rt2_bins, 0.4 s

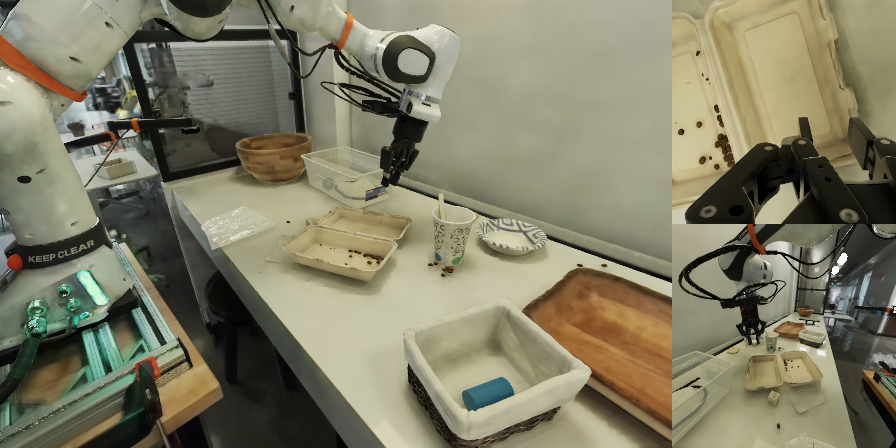R 656 -163 138, -24 21 -95, 97 10 -22, 35. Camera 34 -681 430, 57 68 -45, 75 -66 -5

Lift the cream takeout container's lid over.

0 131 150 109 117 139 153 158
